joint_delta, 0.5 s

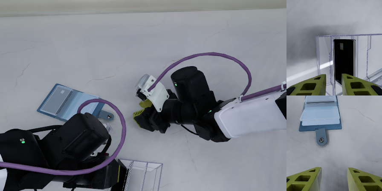R joints 35 101 40 25 -22 -15, 317 -8 58, 40 74 -54, 88 -48 1, 32. L joints -58 67 38 -31 2 -48, 141 65 82, 22 -43 -88, -22 -90 38, 22. Camera -98 -5 710, 58 -2 -82, -3 -100 0

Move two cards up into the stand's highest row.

R500500500500500500501 L493520501508496491501
